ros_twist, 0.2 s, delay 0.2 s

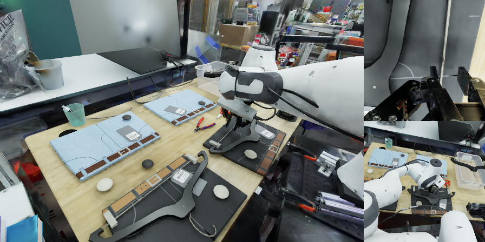R 441 -53 48, 10 -15 -98, 99 -9 11, 33. Camera 308 608 481, 42 -71 -56, -83 -55 7

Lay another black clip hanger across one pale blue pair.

twist: {linear: {x: 0.058, y: -0.101, z: 0.084}, angular: {x: 0.00, y: 0.00, z: 0.00}}
gripper: {position: 0.033}
